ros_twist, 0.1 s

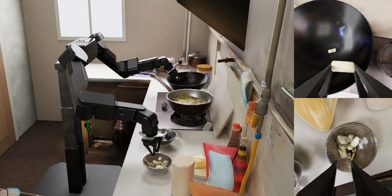R 467 -457 72, 17 -6 -98, -40 -92 -1, 35. L 562 458 183, 61 11 -79, 18 -98 0, 52. Camera 567 -1764 830, -10 93 -34, 99 11 0

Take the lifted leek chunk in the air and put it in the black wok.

right_twist: {linear: {x: 0.000, y: 0.000, z: 0.000}, angular: {x: 0.00, y: 0.00, z: 0.00}}
right_gripper: {position: 0.035}
left_twist: {linear: {x: 0.057, y: 0.105, z: -0.179}, angular: {x: -0.02, y: 0.11, z: 0.31}}
left_gripper: {position: 0.048}
